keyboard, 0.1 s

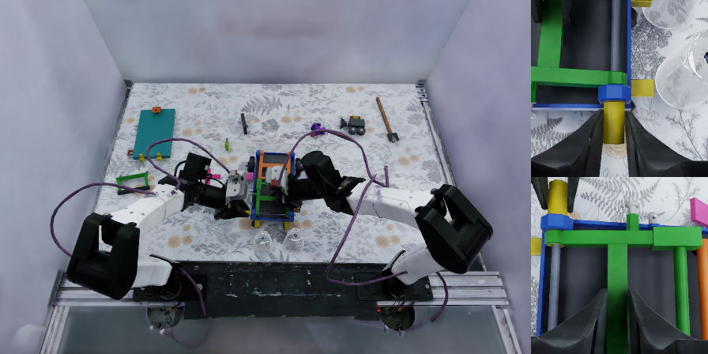R 16 842 423, -85 50 15, 6 -18 98, 14. L -62 852 386, 89 45 -5, -6 -1 -100, 14. Camera 937, -1 86 50, 100 1 0

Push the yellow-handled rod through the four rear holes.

R> x14 L> r1 x14
